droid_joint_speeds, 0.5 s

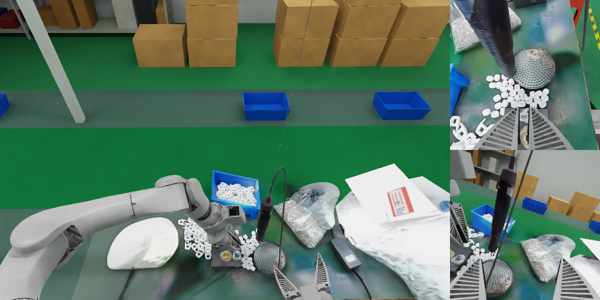R joints -156 6 5 -167 -20 -23 17, 357 -255 176, 92 1 -39, 13 -95 28, 119. L joints 6 32 86 -105 -50 61 -33, 461 -89 84, 2 -43 -90, -100 -3 -1, 13. Camera 33 -32 984, 70 -2 -72, -2 -100 1

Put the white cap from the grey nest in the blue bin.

[0.00, 0.00, 0.00, 0.00, 0.00, 0.00, 0.00, 0.01, 0.03, 0.02, -0.11, 0.04, -0.10, 0.08, 0.10, 0.94]
